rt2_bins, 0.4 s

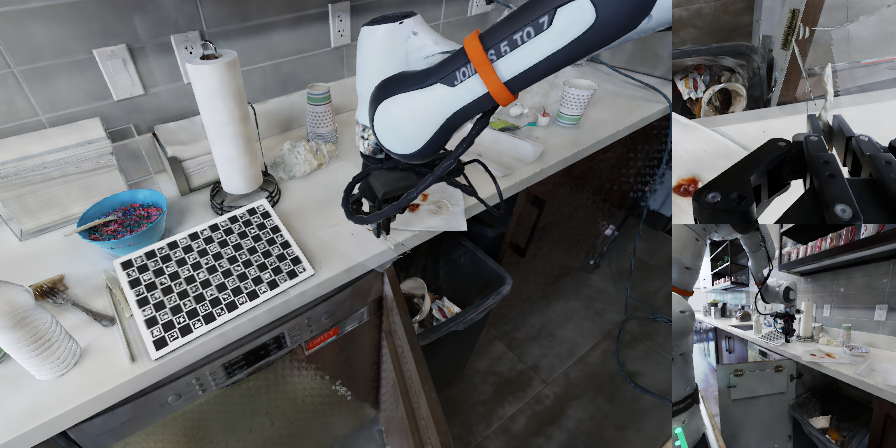R 571 191 72, -2 1 -100, 15 99 1, 15. Camera 167 508 525, 66 -37 -65, -52 -85 -5

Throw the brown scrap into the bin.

0 98 108 121 130 126 118 254
